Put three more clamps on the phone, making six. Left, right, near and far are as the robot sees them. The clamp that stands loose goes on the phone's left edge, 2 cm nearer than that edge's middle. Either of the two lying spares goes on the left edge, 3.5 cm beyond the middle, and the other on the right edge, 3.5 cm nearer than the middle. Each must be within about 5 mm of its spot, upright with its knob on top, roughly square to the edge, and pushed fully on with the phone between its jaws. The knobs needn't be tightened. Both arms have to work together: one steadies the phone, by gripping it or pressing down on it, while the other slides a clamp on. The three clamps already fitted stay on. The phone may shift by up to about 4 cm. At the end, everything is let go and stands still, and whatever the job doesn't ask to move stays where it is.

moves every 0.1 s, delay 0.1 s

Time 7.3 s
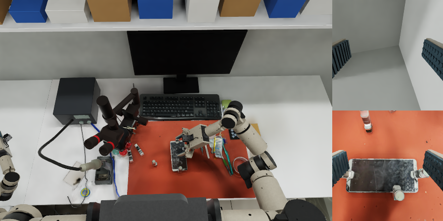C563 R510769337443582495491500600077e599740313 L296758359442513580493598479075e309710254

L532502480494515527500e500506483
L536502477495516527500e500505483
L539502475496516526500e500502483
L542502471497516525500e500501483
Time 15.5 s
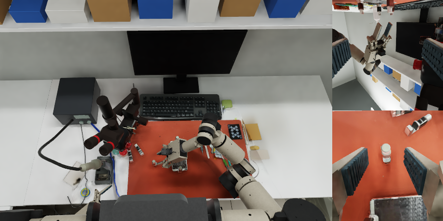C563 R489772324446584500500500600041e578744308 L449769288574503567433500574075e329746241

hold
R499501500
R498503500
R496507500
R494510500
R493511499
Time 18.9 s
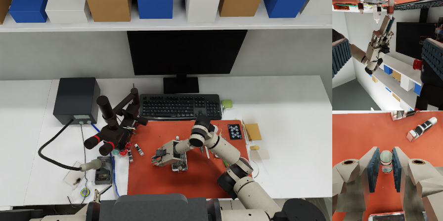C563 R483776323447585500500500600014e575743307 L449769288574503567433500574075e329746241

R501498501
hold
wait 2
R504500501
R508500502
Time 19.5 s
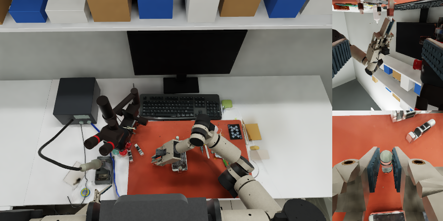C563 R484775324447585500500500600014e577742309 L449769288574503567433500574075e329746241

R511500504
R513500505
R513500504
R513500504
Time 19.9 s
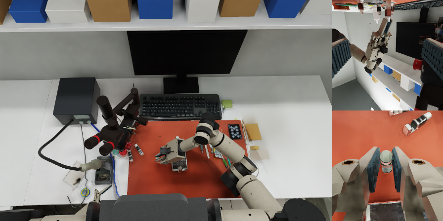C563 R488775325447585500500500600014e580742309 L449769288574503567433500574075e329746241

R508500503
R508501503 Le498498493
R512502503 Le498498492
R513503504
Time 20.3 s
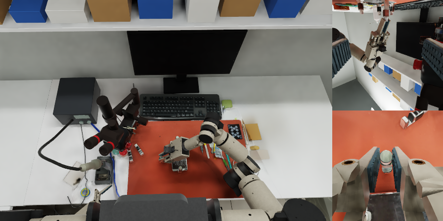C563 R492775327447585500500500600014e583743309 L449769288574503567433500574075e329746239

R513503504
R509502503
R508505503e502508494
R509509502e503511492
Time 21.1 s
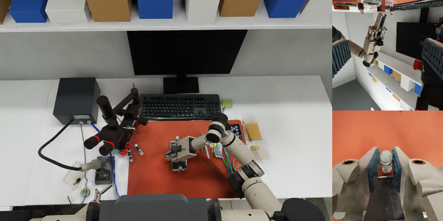C563 R499780329447585500500500600014e588748306 L449769289574504567433500574075e329747238

R501503500 L510502508499501502490
L507500505500500501493
L507500505499500501489
L510502507499500501490
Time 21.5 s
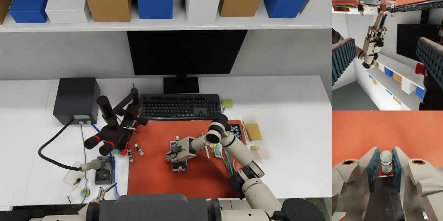C563 R500781329447585500500500600014e589748306 L452769291574506566433500575065e331749237

L510501508499500501493
R500501500500500500519 L510502508499500502489e509508494
R500501500500500500519 L511502509499500501490e510508493
R500500500500500500515 L510502508499500501493
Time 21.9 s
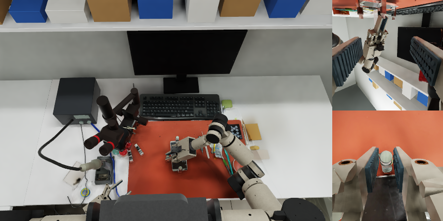C563 R500781329447585500500500600029e589748305 L457770295575509566434500575049e335752237

R500498500 L510501508499500501489
R500497500e495502498 L511502508499499501490
R500497500e495502498 L510502507500499502493
R499494499 L510501507499500502489
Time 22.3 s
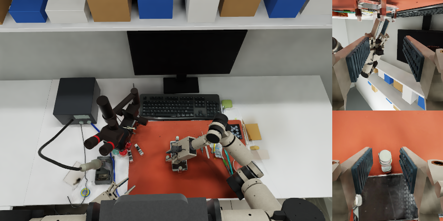C563 R500781329447585500500500600031e588749305 L461771298574511567433500574039e339755236

R499491500 L511501508499500501490
R499491500 L510502508499500501493
R500491500 L510502508499500501489
R500492500 L509501507499500501490e511507494
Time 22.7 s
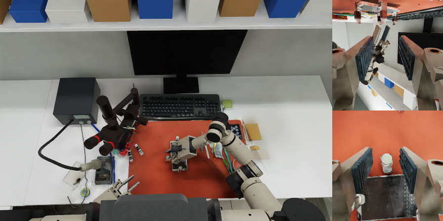C563 R500778329447585500500500600031e587747306 L465772301574514566433500574027e344759236

R499493501 L508501506499500501494e511506492
R499494501 L506501505
R500496500 L506501505500500501490
R500497500 L506501505500500501490
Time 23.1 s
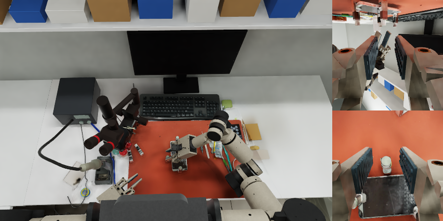C563 R500775329447585500500500600031e586746308 L469773304574515566433500574018e348761235

R500497500 L506501504499500501493
R500498500e495502498 L505501504
R500498500e495503497 L504500503
R499498499 L504501503
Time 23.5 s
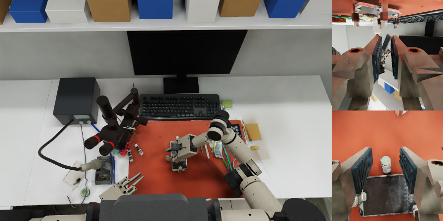C563 R500774329447585500500500600031e585746307 L471773306573517566433500574010e351763235

L503501503
L502500502e505502495
L503500502e506502494
L503501502499500501500
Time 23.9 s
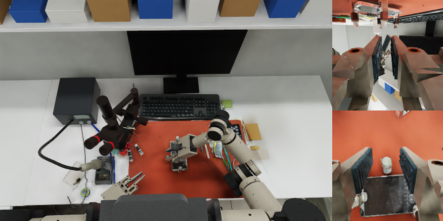C563 R500774329447585500500500600031e585746307 L472773307573517566433500575010e352764235

L502501502
L502500502
L502500502
L502500502
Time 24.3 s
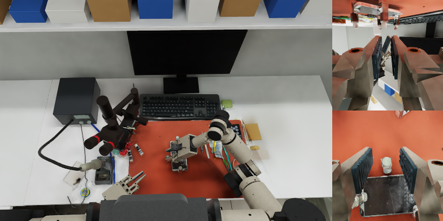C563 R500773329447585500500500600031e585746307 L473774307573518565433500575010e354764235

L502501502
L501501501
L501500501
L502500502
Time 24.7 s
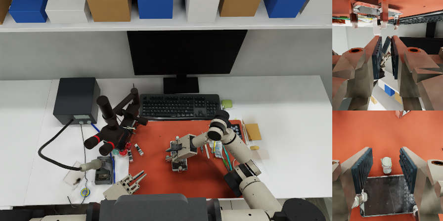C563 R500773329447585500500500600031e585746307 L474774308573518566433500575010e355765235

L502500502500500501490e505502496
L501500501500500501490e505501495
L501501501
L502501502
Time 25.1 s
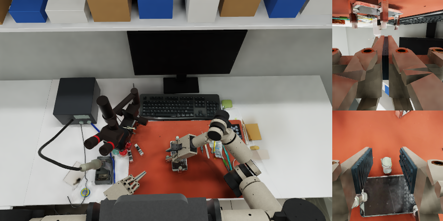C563 R500773329447585500500500600031e585746307 L475774309573519565433500575000e356765235

L502500501
hold
hold
hold
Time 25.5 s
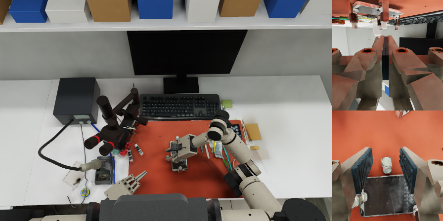C563 R500773329447585500500500600031e585746307 L475774309573518565433500575000e357766235

hold
R503501500 L501502502497499500500
R506502500500499501500 L503503504495499500500
R510503500500499502491 L506504505493499499500
R513503500500499502491 L508505507492498499500
R513503500500498502493 L508504507492498499500
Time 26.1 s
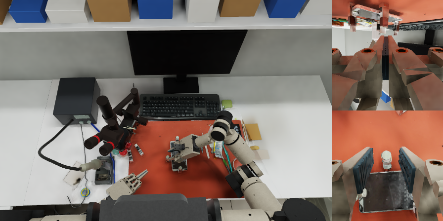C563 R503774329445584499499500600027e588748306 L477776311572524565432507573000e359767237

R513504500500498502488 L508504507491498498500
R513504500500499502491 L508505507491498498500
R513504499500499502492 L508505507492499499500
R514504499500499502500 L507504507492499499500
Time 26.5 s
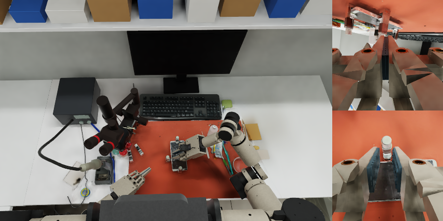C563 R509776329442582498496500600014e594751304 L480779314571532563430520569000e365769242

R509502500 L505502504495499499500
R508504500500499501494 L506503505494499499500
R510507500500498502494 L508506507491498499500
R512508500 L509505508490498498500e516503510
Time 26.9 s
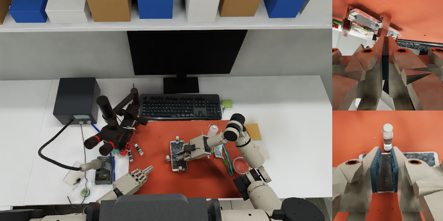C563 R513778329440580497494500600005e598753301 L483781317570538561429529564000e369770247

R509506500500500501500 L507504507492498498500
R505508499500499502496 L507504507492498499500
R503511499 L508506508490498499500
R503513500 L509505509490498498500
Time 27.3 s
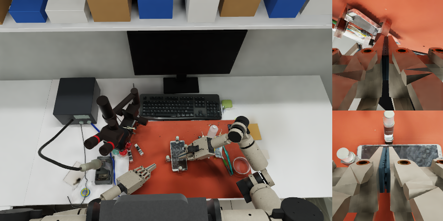C563 R516780329439579496493500600000e601755298 L486783320569543558428537558000e374770251

R502510500 L507503507493498498500
R500509499 L507503507493498499500
R499511499 L507506507491498499500
R499511500 L508505507491498498500
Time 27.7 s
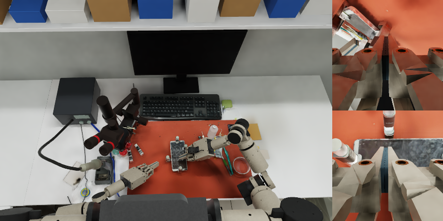C563 R516785329439579496493500600000e602757296 L489786323569549554427546551000e378770256

R499510500 L507504507492498499500
R499506499 L504502504496499499500
R499503499 L503502504497499499500
R499504500 L503505504495499500500
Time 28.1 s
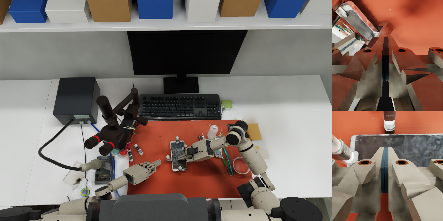C563 R516788329439579496493500600000e602758294 L491788325569552550427552545000e382770261

R500504500 L504504504496499499500
R500504500 L504504504496499499500
R500504500 L503505504496499500500
R500503499 L503503504497499499500
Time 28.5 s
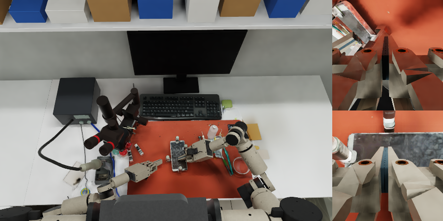C563 R515790329439579496493500600000e602759294 L493790327568555548427555541000e383769263

R500502499 L502502502
R500502500 L501503502
L501503502499499500500
L501503502
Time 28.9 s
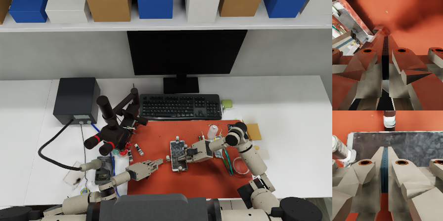C563 R515790329439579496493500600000e602759293 L493791328568556547427557539000e384769264

L501503501
R500501500 L501503501499500500500
L501502501
R500501500 L501501502
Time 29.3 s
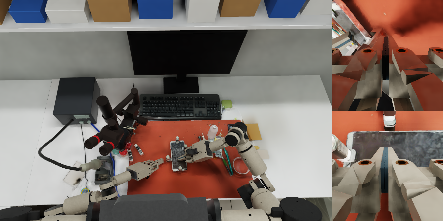C563 R515791329439579496493500600000e602759293 L494792328568556547427557538000e385769264

L500502501
R500501500 L500502501499500500500
L501502501
L501502501
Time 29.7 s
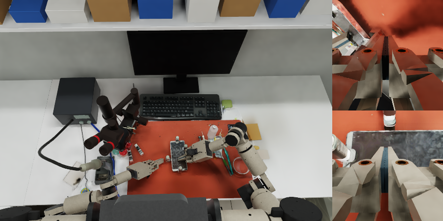C563 R515791329439579496493500600000e602759293 L494793329568557546427557537000e385769264

hold
R500501500 L500501501
L500502501
L500502501
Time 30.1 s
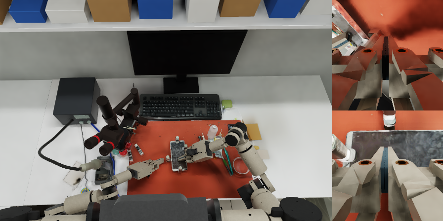C563 R515791329439579496493500600000e602759293 L494794329568557546427557538000e385769265

R500501500 L500502501
L500502501
hold
hold
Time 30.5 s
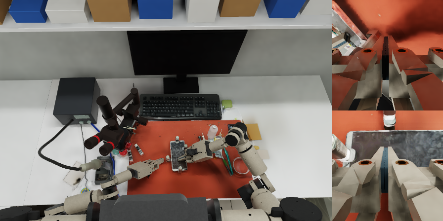C563 R515791329439579496493500600000e602759293 L494795329568557546427557538000e385769265

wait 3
L501500500
L502500500
L504500500
L506500500
L507500500
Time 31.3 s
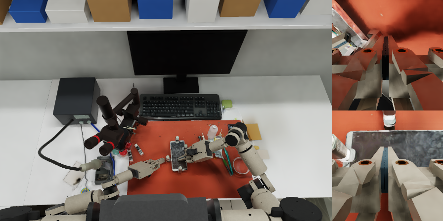C563 R515791329439579496493500600000e602759293 L495794329568557546427557537000e386769265

L500500500
L500500500
L498501500
L499500499
